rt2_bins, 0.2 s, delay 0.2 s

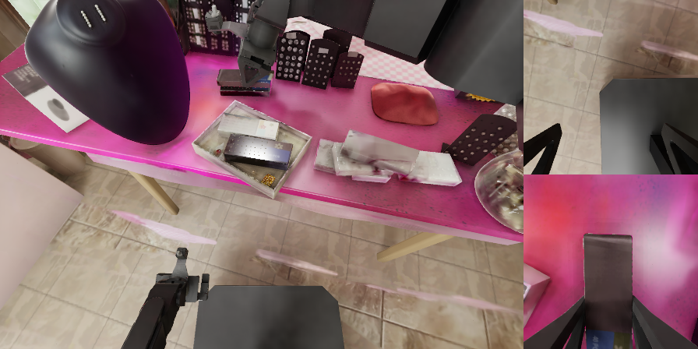R 669 60 37, 2 34 -94, 100 -5 0, 42. L 284 250 -398, 27 0 -96, -1 -100 0, 99. Base. Camera 217 26 381, 50 0 -87, 0 -100 0

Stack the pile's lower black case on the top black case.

0 128 128 127 128 128 128 165 128 128 128 128 128 128 2 128 128 128
